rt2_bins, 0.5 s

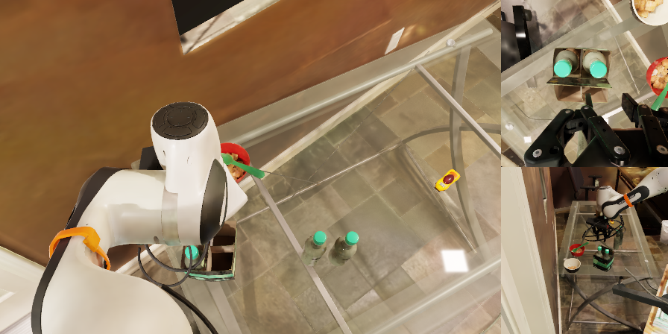R 536 -11 211, -1 1 -100, 100 -1 -1, 46. Camera 266 -104 958, 45 1 -89, 2 -100 -1

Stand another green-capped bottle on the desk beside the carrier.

0 129 142 128 128 128 128 120
